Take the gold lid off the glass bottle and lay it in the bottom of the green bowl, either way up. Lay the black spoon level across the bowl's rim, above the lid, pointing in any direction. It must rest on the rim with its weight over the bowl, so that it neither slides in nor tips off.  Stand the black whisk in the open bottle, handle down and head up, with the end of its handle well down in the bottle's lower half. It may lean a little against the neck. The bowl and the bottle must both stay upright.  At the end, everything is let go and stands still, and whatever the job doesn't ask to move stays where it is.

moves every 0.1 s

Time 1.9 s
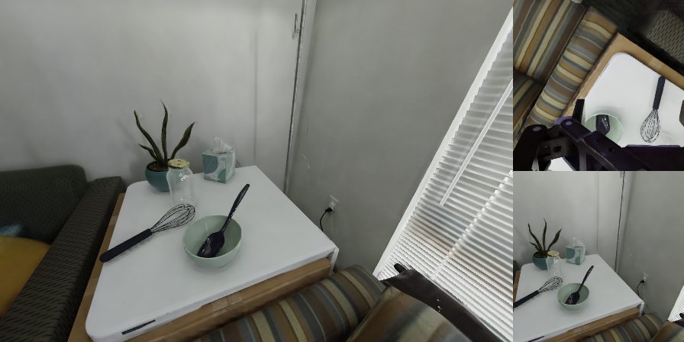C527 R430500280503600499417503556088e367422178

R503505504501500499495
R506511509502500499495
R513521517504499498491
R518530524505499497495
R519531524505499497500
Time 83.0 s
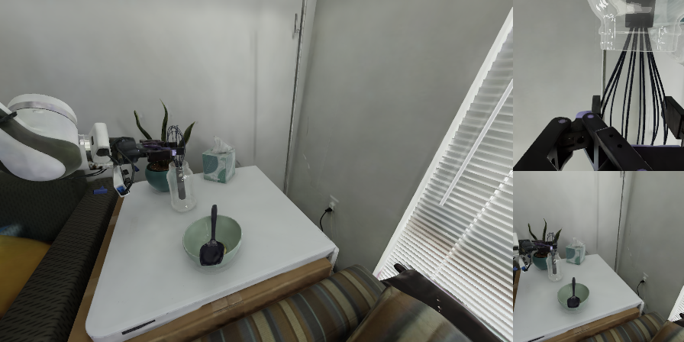C527 R442554392579512560440502580061e390456275

R501509501
R501508500
R501508500
R501508500
R500506500e507505502
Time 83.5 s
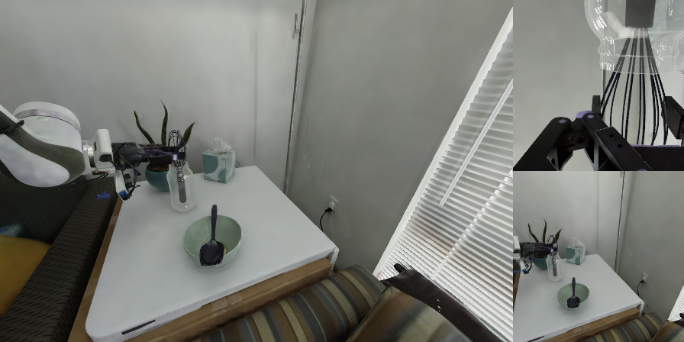C527 R442557392579512560440502580061e390459276

R500503500e507503501
hold
R502499499
R501498499
hold
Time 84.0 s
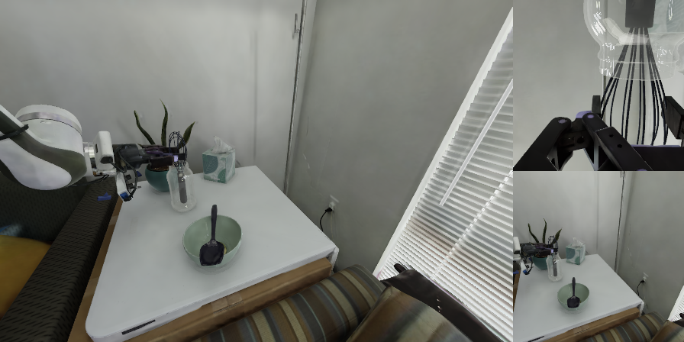C527 R442558393580511559440501580061e392460276

hold
hold
hold
hold
hold
R500501499499500499527
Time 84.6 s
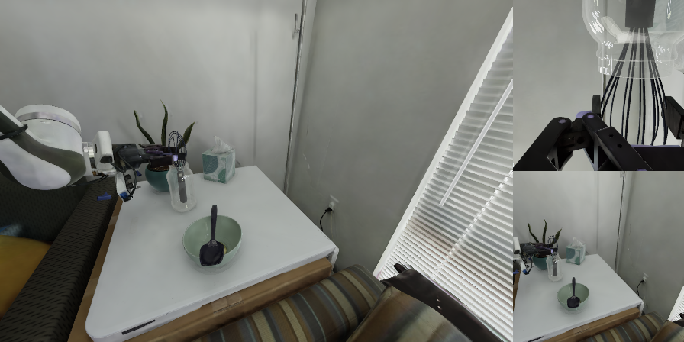C527 R442558393580511559440501580061e392460276

R500501499499500499527
R500501499499500499527
R500500499499500500521
R500501499499500500512
hold
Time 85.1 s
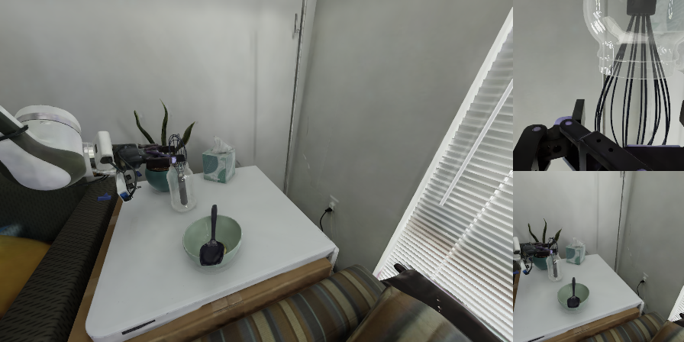C527 R442558393580510559440501580088e392460276

hold
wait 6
R492498494
R484497488
R473493479
R465487472
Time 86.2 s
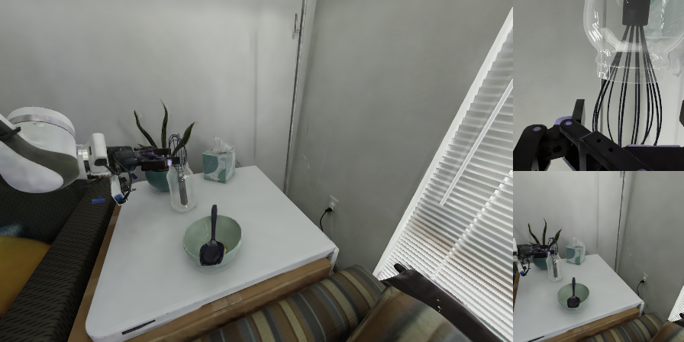C527 R438559390579512560439503580088e391458275

R466483471
R468468470e490465478
R472455471e492458472
R480451474
R486451476
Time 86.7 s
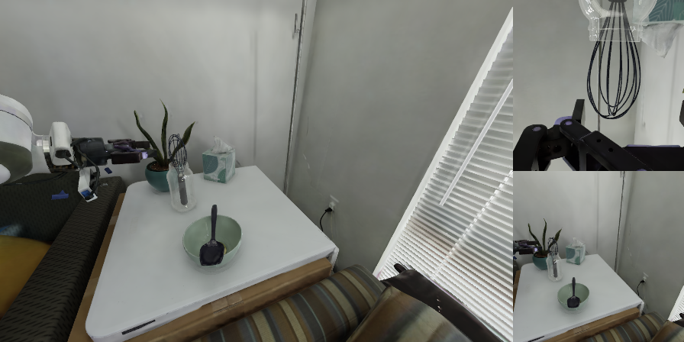C527 R426550384579511560439502579088e387450271

R494464481
R499478484
R502490488
R502496491
R502498493
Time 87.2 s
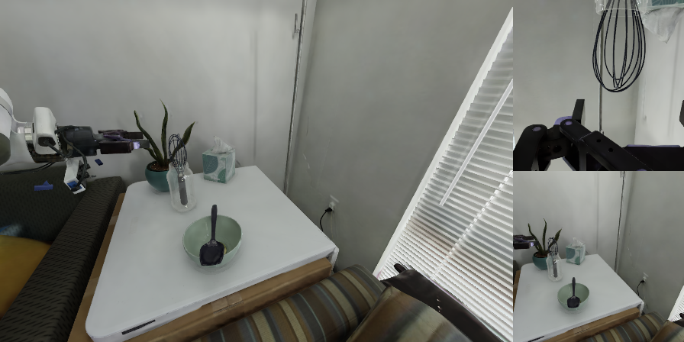C527 R425544381579511560439502579088e387444266

R501497494
R501496495
R500495497
R500496498
R500498499
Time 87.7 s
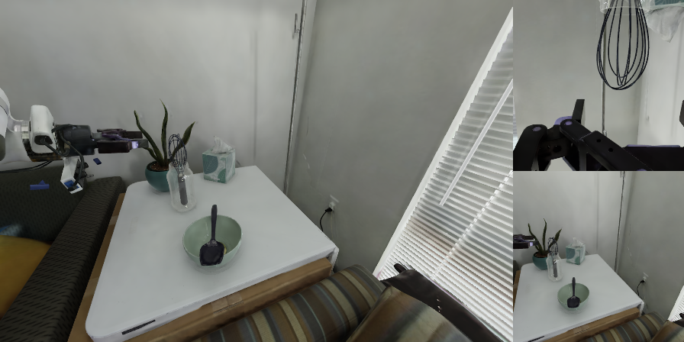C527 R425543380580511559440501580088e387443265

hold
hold
hold
hold
hold
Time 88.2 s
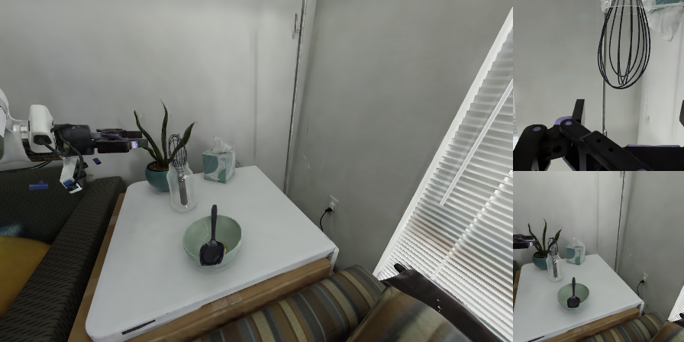C527 R425543379580511559440502580088e387443265

hold
hold
hold
hold
hold
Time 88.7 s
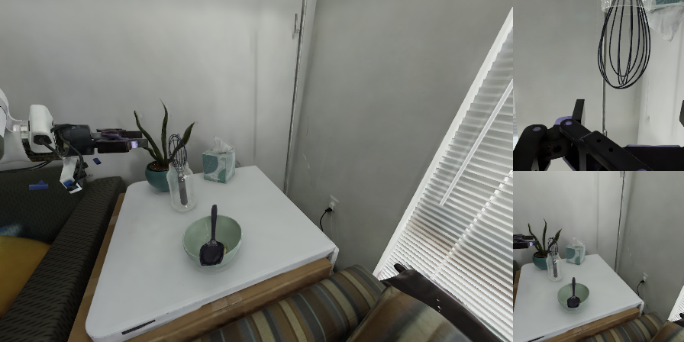C527 R425543379580511559440502580088e387443265

hold
hold
hold
hold
hold
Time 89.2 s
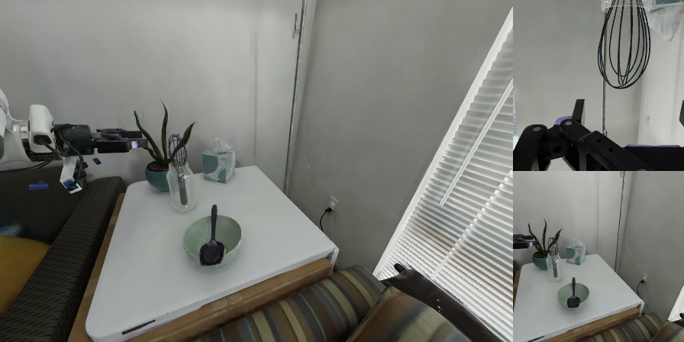C527 R425543379580511559440502580088e387443265

done
